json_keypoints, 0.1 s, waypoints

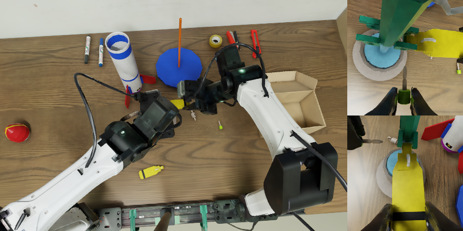R 330 -79 180, 7 71 -70, 99 1 10, 29. L 274 -1 185, 50 -23 -83, 0 -96 26, 10. Camera 54 -25 835, 34 -2 -94, -7 -100 0
{"right": {"points": [322.4, -163.5, 264.3, 306.0, -78.9, 177.4, 354.7, -78.5, 182.3]}, "left": {"points": [213.8, 26.6, 285.1, 274.1, -15.2, 188.9, 274.1, 13.8, 181.1]}}

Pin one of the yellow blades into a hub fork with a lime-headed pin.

{"right": {"points": [319.5, -158.4, 269.3, 319.5, -73.9, 183.4, 339.4, -74.2, 185.5]}, "left": {"points": [212.7, 27.9, 284.4, 273.2, -9.7, 187.3, 273.2, 9.5, 181.9]}}
